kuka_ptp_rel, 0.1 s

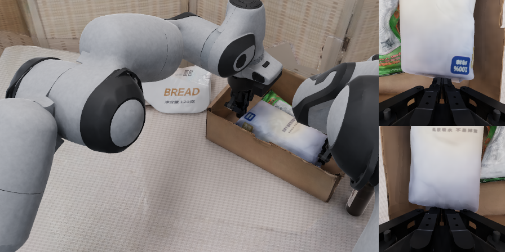R joints -14 22 9 -127 12 150 -125, 563 -286 80, 6 15 -99, 90 -44 -1, 1. L joints -15 51 -14 -75 9 124 42, 667 -77 85, -3 -6 -100, -90 45 0, 2. Camera -149 -91 991, 63 12 -77, 18 -98 0

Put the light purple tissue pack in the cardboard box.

R: PTP_REL {A1 -0.01, A2 -0.15, A3 -0.01, A4 0.01, A5 0.00, A6 -0.13, A7 0.00}
R: GRIP(0.2)
L: PTP_REL {A1 0.02, A2 -0.12, A3 -0.01, A4 -0.04, A5 -0.02, A6 -0.05, A7 0.01}
L: GRIP(0.0)
